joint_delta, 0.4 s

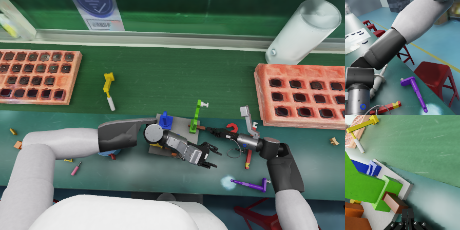R joints -10 40 -6 -82 50 38 49, 363 -192 26, 36 82 -44, 35 -55 -75, 0. L joints -53 26 95 -98 -27 -4 -28, 216 -190 143, -26 -89 -38, -88 38 -28, 40. Camera 142 -32 841, 33 1 -94, 4 -100 0

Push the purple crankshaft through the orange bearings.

L531294654645345538683499
